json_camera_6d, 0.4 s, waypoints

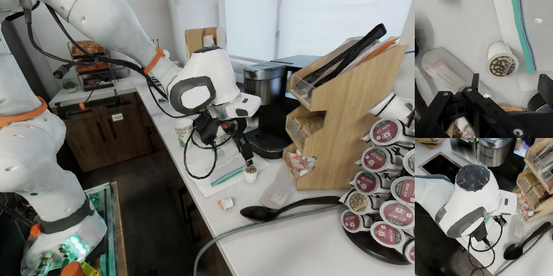R 122 60 648, 36 79 50, -17 -47 86, 72. Camera 477, -9 -87 -49
{"arm": {"position": [0.122, 0.060, 0.648], "rotation": [-0.915, 0.401, 0.039, -0.170, -0.472, 0.865], "gripper": 0.072}}

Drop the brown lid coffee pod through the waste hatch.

{"arm": {"position": [0.141, 0.059, 0.649], "rotation": [-0.902, 0.428, 0.054, -0.170, -0.467, 0.868], "gripper": 0.072}}
